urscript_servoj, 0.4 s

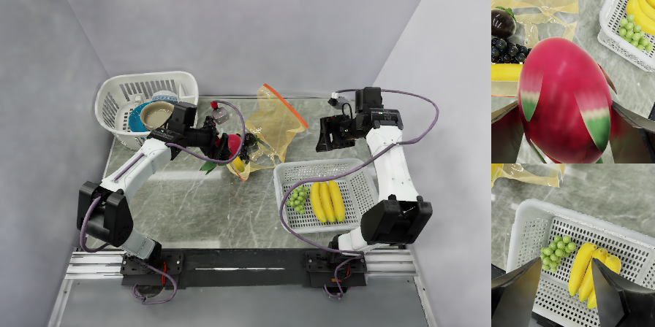R joints -4 86 89 -66 -24 -14, 320 -264 246, 44 39 -81, 34 -91 -25, 54. L joints -22 88 72 -26 38 11, 328 63 213, 30 -79 -53, -83 -49 27, 79. Camera -174 12 962, 51 -2 -86, -1 -100 1
servoj([-0.0641, 1.4972, 1.5495, -1.1559, -0.4237, -0.2432]) # right
rq_move(96) # right
servoj([-0.3917, 1.5360, 1.2489, -0.4532, 0.6602, 0.1924]) # left
rq_move(24) # left

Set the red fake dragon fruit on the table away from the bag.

servoj([0.0904, 1.5925, 1.6192, -1.1087, -0.4243, -0.1262]) # right
rq_move(94) # right
servoj([-0.2714, 1.3814, 1.0511, -0.3726, 0.7053, 0.2249]) # left
rq_move(144) # left
